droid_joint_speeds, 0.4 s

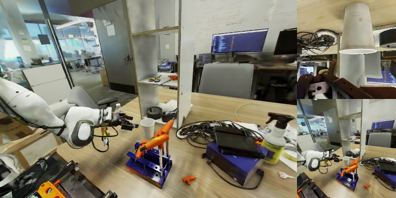R joints 83 75 -41 -132 60 206 41, 561 83 137, 77 -43 -48, 48 87 -1, 82. Camera 134 -344 553, 73 54 -42, 56 -82 -8

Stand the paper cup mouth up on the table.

[0.02, 0.01, -0.02, -0.01, -0.03, -0.02, 0.04, 0.00]
